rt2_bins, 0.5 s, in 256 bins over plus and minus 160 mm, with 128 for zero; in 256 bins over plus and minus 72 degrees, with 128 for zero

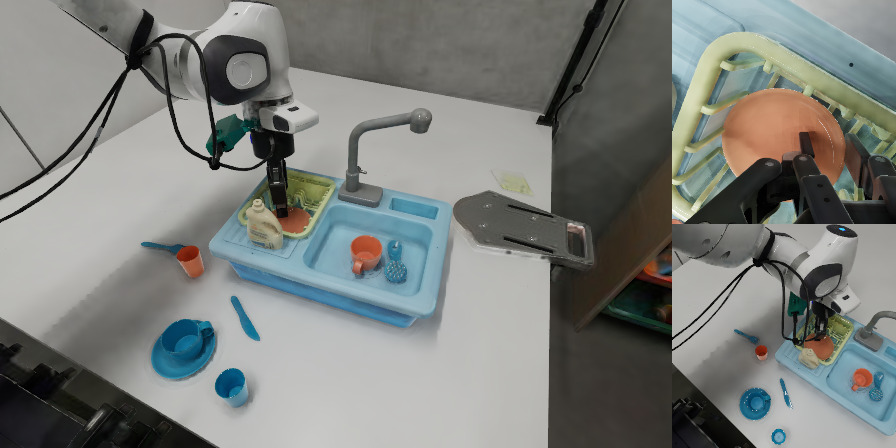R 637 -70 81, -18 -10 -98, 83 51 -20, 30. Camera 205 -375 545, 65 28 -70, 39 -92 0

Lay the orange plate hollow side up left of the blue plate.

0 124 127 141 122 138 128 169
